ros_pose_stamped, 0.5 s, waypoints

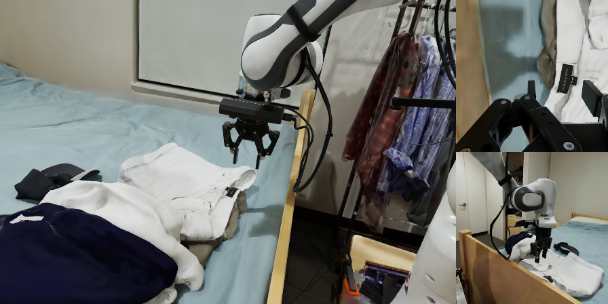R 431 -183 176, 0 -2 -100, 99 17 -1, 54. Camera 195 526 522, 35 -85 -40, -90 -42 11
pose: {position: {x: 0.4306, y: -0.1833, z: 0.1758}, orientation: {x: 0.644, y: 0.765, z: -0.009, w: 0.005}}
gripper: {position: 0.0543}

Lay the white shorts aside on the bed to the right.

pose: {position: {x: 0.4441, y: -0.1871, z: 0.1572}, orientation: {x: 0.697, y: 0.717, z: -0.001, w: -0.002}}
gripper: {position: 0.0525}
